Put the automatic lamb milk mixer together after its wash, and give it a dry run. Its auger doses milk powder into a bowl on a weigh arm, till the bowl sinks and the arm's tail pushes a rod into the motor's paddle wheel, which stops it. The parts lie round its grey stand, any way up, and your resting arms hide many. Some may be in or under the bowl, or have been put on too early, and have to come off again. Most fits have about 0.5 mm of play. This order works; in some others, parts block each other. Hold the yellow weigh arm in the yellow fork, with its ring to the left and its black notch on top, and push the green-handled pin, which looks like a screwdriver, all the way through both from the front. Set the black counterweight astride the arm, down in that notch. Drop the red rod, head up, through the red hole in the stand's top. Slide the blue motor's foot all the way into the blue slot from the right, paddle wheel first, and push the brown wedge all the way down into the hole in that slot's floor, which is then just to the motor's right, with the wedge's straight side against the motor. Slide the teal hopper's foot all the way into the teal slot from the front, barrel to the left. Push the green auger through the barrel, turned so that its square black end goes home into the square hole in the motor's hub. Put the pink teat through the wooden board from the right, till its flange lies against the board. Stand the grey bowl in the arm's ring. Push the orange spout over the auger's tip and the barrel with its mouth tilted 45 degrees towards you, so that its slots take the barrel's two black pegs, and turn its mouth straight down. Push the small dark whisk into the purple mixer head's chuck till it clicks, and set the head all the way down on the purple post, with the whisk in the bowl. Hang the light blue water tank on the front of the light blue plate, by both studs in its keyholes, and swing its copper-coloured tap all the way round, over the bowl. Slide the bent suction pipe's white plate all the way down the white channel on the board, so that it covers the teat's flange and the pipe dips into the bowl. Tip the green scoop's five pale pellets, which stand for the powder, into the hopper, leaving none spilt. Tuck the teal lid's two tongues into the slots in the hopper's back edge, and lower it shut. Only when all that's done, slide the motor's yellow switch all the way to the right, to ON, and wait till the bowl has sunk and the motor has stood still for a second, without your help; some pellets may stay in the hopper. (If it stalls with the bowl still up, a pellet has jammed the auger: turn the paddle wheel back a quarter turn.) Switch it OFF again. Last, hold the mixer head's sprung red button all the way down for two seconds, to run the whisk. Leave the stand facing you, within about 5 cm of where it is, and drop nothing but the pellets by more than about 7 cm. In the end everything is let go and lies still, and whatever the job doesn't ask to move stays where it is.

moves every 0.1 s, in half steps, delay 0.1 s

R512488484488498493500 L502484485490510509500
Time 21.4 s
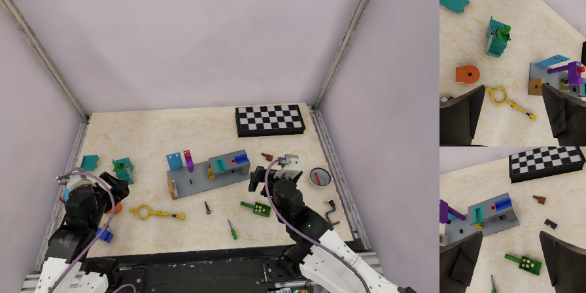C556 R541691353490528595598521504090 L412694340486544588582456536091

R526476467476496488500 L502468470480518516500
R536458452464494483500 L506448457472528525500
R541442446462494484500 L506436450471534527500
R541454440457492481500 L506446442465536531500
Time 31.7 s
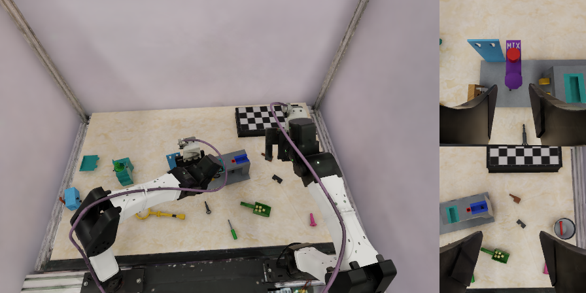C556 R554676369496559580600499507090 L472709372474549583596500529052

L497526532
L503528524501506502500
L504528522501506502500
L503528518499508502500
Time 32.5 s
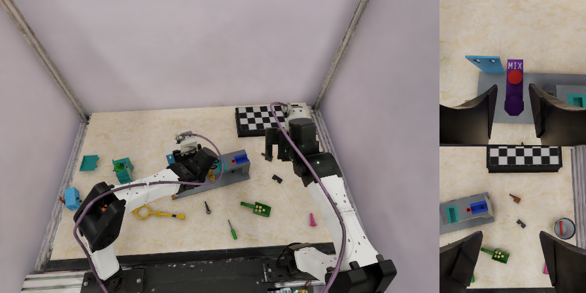C556 R554676369496559580600499507090 L469711380473547584595498532052

L503534510494508502500
L502530508494508502500
L503526503494508502500
L506524498496506501500
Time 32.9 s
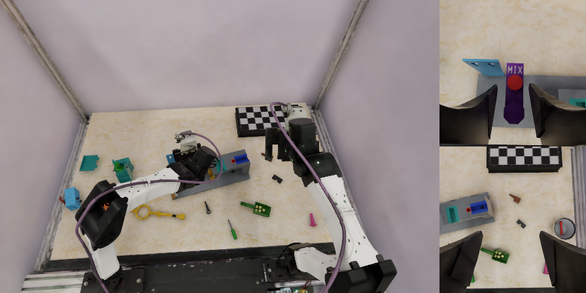C556 R554676369496559580600499507090 L469713382473547584595499532052

L507522496496508501500
L507522496496506501500
L507522496497506503500
L505520496497506503500
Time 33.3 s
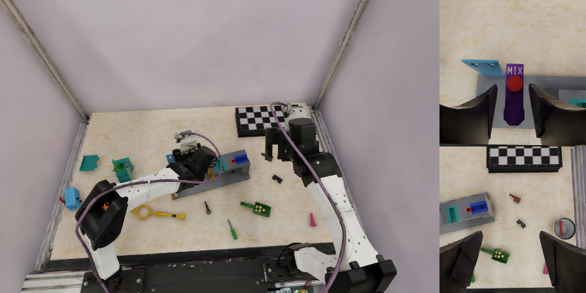C556 R554676369496559580600499507090 L469713382473547584595499531052

L505514496
L506506498
L506500500
hold
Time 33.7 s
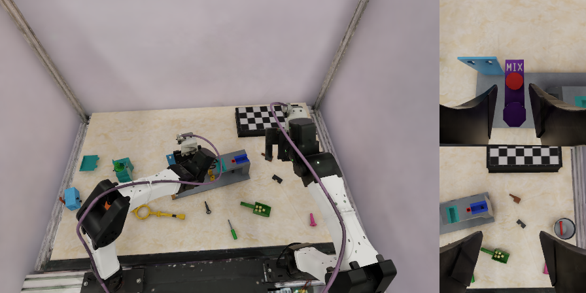C556 R554676369496559580600499507090 L469716382475548584596500529052

hold
hold
hold
L498498501500500500460
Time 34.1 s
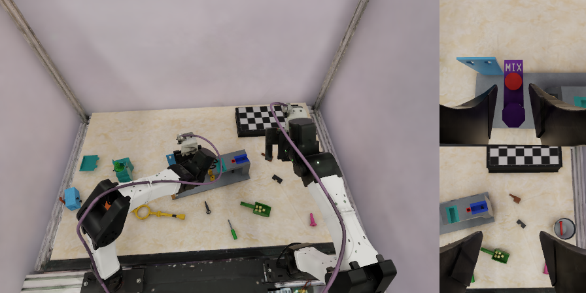C556 R554676369496559580600499507090 L469716382475548584596500529052

L498498501500500500460
L500498500500500500460
L500498500499500498477
L500498500500500500477
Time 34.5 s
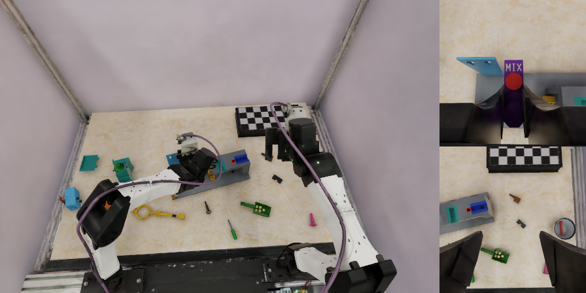C556 R554676369496559580600499507090 L469716382475548584596500529024

L500498500500500500477
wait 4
L500492500
L500486500498500499490
L500484500
L500480500
L502474499
L500472500
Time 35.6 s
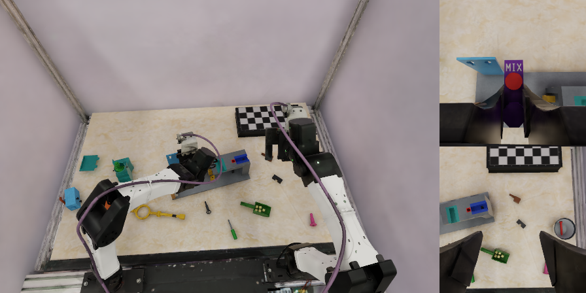C556 R554676369496559580600499507090 L469716382475549583596501528024

L500468500
L498464501
L498464501
L496460501
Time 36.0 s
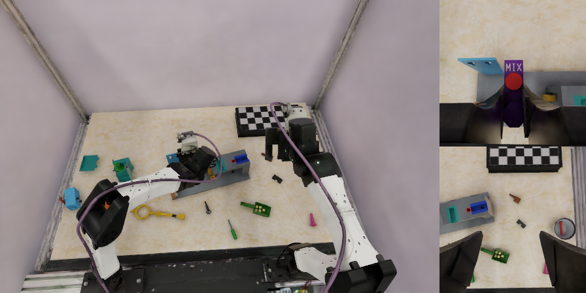C556 R554676369496559580600499507090 L469715382475550583596502528024

L496456501
L498456501
L495454497
L493450496503498495490
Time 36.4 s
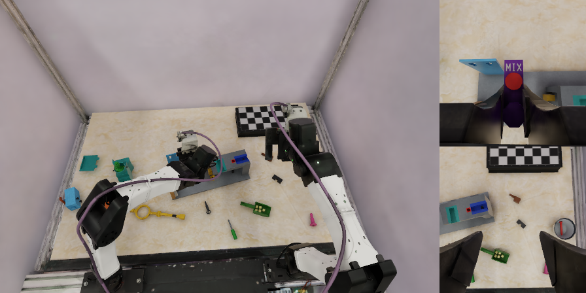C556 R554676369496559580600499507090 L469714382475551582596503528024

L493452496505498494490
L490448493505498494490
L486444489505498496490
L485444490505496496490
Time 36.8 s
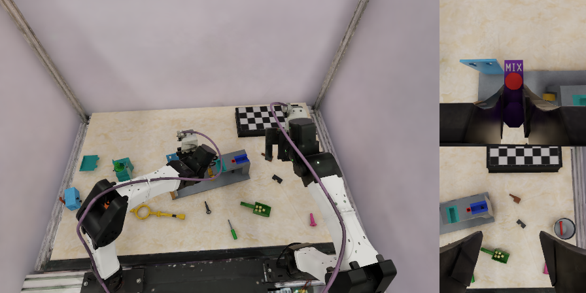C556 R554676369496559580600499507090 L469714382475552582596502527024

L485442486505496496490
L484442482506496498490
L486444479506496498490
L484442475506496498490
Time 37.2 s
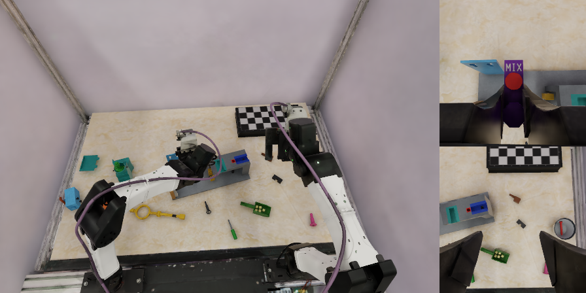C556 R554676369496559580600499507090 L469713381476552582596501527024

L483442472506496498490
L483446472506496500490
L483448470505496503490
L485456471505496503490
